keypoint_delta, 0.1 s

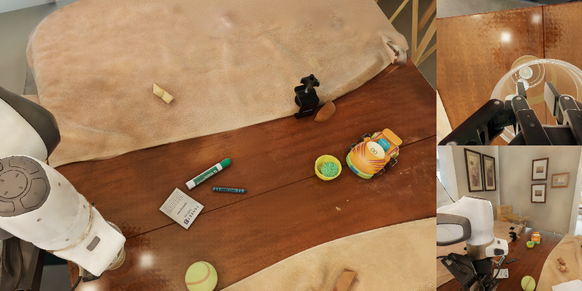R -222 703 138, -1 100 -1, -23 0 97, 28. Camera 785, 0 89 46, 100 0 0

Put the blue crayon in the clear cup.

R499497501501500505503500496
